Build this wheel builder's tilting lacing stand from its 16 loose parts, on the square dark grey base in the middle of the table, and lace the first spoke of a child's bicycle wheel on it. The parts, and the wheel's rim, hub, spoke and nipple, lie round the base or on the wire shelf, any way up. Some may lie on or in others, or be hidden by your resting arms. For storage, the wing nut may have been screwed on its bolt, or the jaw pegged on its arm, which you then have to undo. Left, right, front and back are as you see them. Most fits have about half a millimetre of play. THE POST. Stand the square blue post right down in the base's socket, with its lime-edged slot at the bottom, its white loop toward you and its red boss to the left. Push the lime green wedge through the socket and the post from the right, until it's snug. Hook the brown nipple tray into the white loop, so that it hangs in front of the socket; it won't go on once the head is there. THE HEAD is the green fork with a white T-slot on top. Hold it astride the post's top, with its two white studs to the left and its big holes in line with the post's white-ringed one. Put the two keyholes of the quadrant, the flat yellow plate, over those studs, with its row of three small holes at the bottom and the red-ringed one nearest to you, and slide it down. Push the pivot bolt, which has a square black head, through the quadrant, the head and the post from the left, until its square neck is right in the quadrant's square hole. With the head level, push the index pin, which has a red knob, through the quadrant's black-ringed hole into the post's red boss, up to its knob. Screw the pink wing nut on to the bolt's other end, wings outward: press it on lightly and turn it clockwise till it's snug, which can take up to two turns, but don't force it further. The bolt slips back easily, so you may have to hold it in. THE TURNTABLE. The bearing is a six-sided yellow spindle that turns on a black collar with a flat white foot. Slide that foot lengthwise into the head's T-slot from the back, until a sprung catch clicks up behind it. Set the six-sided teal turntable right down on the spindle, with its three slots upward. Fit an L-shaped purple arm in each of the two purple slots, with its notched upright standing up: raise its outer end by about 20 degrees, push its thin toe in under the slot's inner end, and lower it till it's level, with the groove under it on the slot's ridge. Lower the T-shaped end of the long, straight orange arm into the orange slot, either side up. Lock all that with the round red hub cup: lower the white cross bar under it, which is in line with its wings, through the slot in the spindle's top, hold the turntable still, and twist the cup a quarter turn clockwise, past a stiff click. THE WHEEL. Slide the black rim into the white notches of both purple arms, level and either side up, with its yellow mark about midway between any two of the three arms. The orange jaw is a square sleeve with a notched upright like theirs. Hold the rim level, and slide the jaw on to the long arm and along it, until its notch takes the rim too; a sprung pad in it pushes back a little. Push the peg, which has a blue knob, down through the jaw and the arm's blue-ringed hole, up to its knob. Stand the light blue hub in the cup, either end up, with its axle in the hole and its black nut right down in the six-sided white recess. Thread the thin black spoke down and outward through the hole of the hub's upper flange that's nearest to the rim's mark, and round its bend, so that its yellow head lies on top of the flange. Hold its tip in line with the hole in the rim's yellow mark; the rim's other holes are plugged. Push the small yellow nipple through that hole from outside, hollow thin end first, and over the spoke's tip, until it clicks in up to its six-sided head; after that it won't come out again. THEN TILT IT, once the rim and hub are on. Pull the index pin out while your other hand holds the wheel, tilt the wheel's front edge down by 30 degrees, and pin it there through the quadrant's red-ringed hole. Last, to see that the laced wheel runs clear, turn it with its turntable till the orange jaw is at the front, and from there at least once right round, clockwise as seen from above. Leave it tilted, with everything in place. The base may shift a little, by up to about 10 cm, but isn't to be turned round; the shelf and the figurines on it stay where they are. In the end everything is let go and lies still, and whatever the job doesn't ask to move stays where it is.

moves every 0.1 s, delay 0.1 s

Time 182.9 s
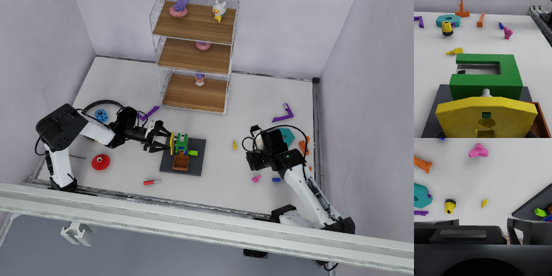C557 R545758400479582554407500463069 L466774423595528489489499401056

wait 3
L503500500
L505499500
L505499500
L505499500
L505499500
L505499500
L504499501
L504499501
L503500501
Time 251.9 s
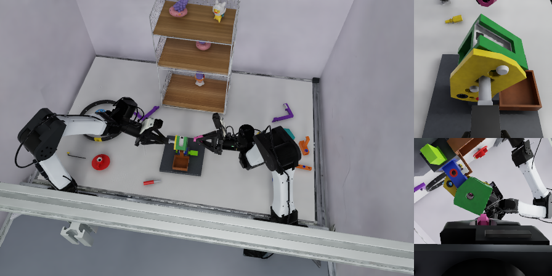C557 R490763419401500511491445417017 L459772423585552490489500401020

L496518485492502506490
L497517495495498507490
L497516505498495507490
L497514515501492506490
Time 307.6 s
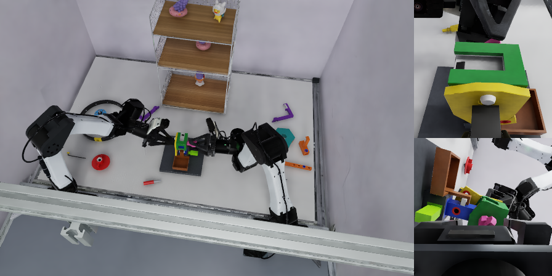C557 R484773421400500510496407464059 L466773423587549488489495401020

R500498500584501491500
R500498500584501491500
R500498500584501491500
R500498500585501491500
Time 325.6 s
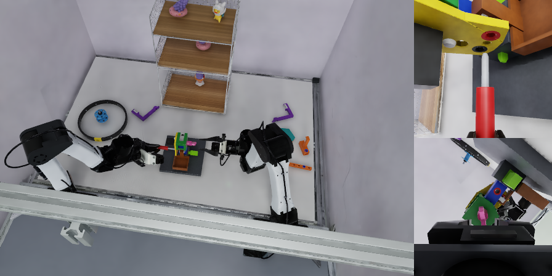C557 R492773420401500510492557418034 L453784423572546552491580441014

hold
hold
hold
L500503499
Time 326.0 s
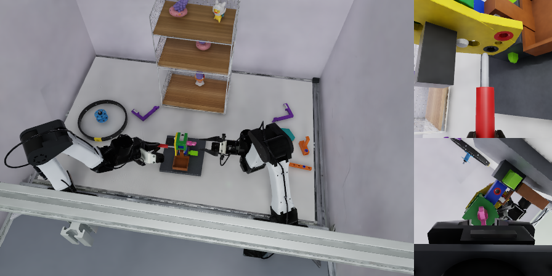C557 R492773420401500510492557418034 L453783424572544554494582443014

L500503499
L500502499
hold
hold
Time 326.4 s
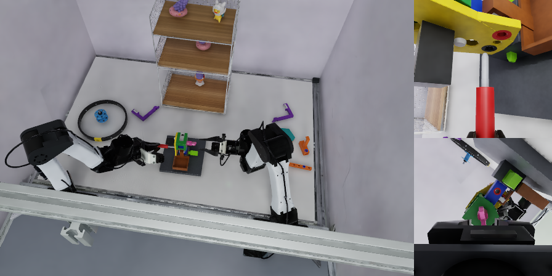C557 R492773420401500510492557418034 L453784424572544554493581442014

hold
L501502498
L501503498
L501503498
L501502499
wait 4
L502500500
L503499500
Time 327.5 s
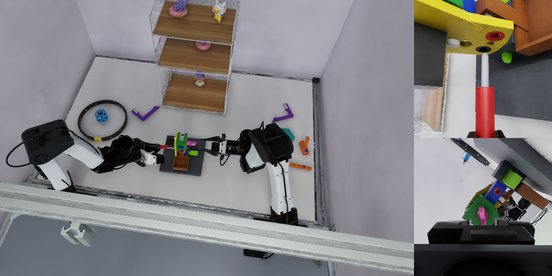C557 R492773420401500510492557418034 L453784424571545554493581442013

L504499500
L505497501
L506496502
L506495503
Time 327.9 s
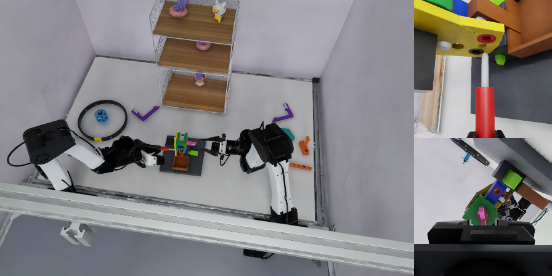C557 R492773420401500510492557418034 L453786423571546553492580441013

L507493504
L507492505
L507491505
L506491505
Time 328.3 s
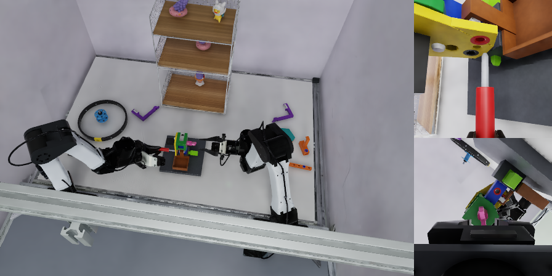C557 R492773420401500510492557418034 L454786422571547552491580441013

L506491505
L506491505
L506491505
L505493505
L504494503
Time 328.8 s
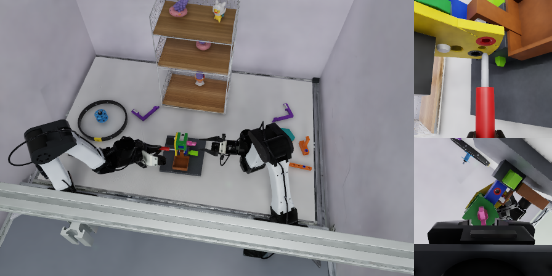C557 R492773420401500510492557418034 L454786423571546554492580441013

L504495502
L504495501
L503495501
L503496500
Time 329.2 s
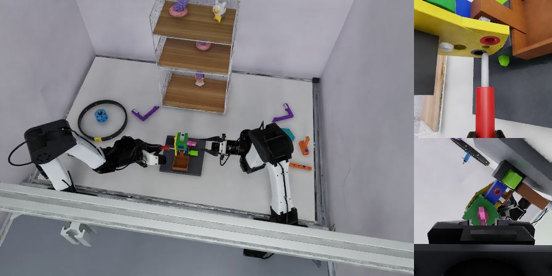C557 R492773420401500510492557418034 L454785423570546554492581441013

L500496501
L498496502500502498490
L495496502500502498490
L493496502500503498490
L493496501
L493497500
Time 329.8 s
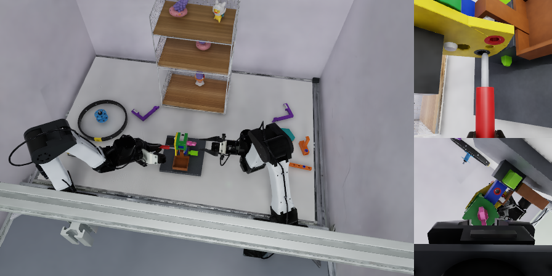C557 R492773420401500510492557418034 L454784424572545553494580441013

L493500498
L493501498
L493501498
L493502498
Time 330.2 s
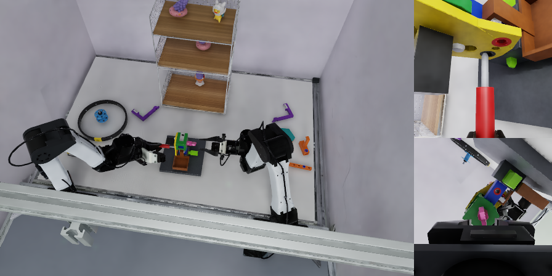C557 R492773420401500510492557418034 L454784425573544553494581441013

L493503497
L494507497
L495508498499500503490
L497505500
